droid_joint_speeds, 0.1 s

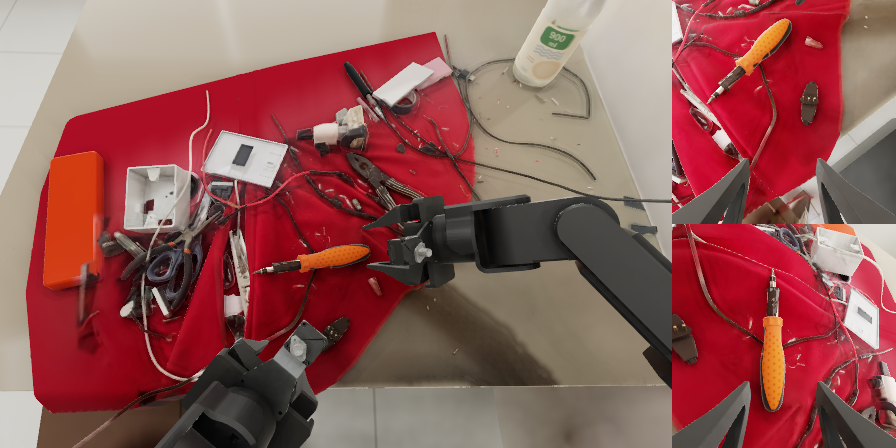R joints -53 5 50 -56 1 56 8, 534 105 112, 16 78 -61, 89 14 42, 46. L joints 17 -47 -32 119 38 3 -68, 388 218 133, 54 -22 -81, -60 -78 -19, 47. Camera 347 174 568, 43 -4 -90, -2 -100 4

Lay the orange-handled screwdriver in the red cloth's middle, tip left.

[0.01, -0.01, -0.01, 0.01, 0.01, 0.00, -0.01, 0.53, 0.00, 0.00, 0.00, 0.00, 0.00, 0.00, 0.00, 0.52]
